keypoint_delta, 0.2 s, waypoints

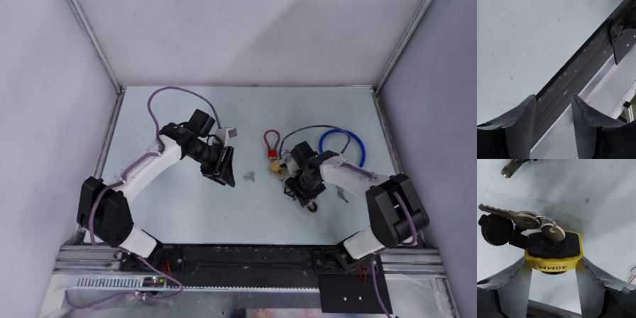R 235 939 390, -5 99 11, 79 -3 61, 43. L -35 796 392, 65 76 -4, 68 -60 -42, 35. Camera 966, 0 86 51, 100 0 0

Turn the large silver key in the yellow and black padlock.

R511509491552500502484503448 L500500499503497501497503504
